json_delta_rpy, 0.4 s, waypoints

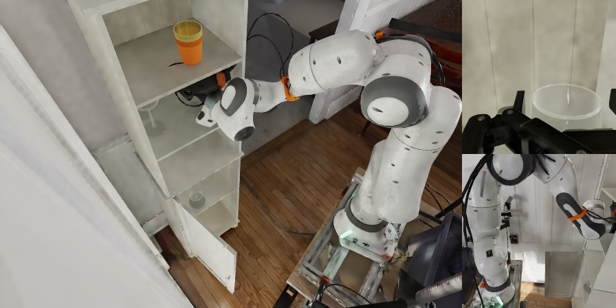R 724 41 728, 94 -33 -6, -33 -94 0, 88. Camera 99 598 1385, 37 -46 -81, -78 -63 0

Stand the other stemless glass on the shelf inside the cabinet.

{"arm": {"position": {"x": 7.0, "y": -1.0, "z": -8.5}, "rotation": {"roll": 0.1, "pitch": 0.4, "yaw": 0.2}}}
